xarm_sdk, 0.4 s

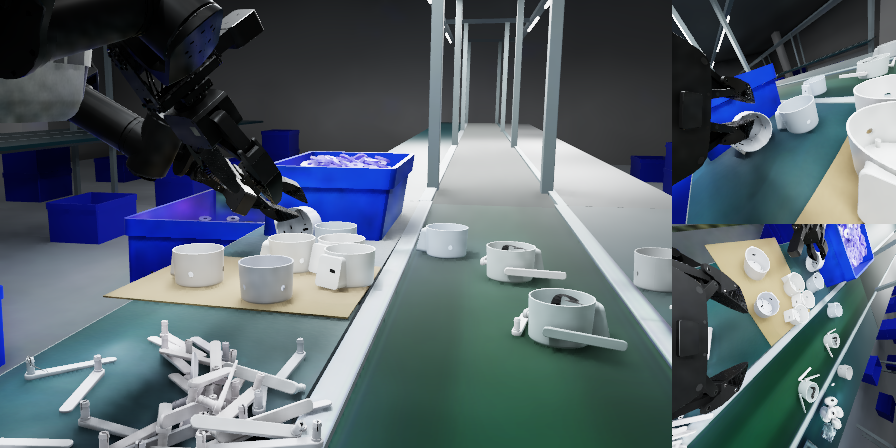R 325 65 186, 35 49 -79, 78 -63 -5, 92. L 245 610 91, 63 65 -43, -55 -2 -84, 30. Camera 592 -801 319, -18 97 -18, 98 19 0
right.set_servo_cartesian([325.5, 64.7, 185.7, -176.7, -37.2, 48.9])
right.set_gripper_position(847)
left.set_servo_cartesian([244.6, 609.6, 90.5, -117.2, 20.1, -54.1])
left.set_gripper_position(273)

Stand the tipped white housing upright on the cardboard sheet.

right.set_servo_cartesian([325.4, 64.7, 185.6, -176.6, -37.2, 48.9])
left.set_servo_cartesian([252.6, 626.5, 77.9, -116.1, 19.9, -54.2])
left.set_gripper_position(255)
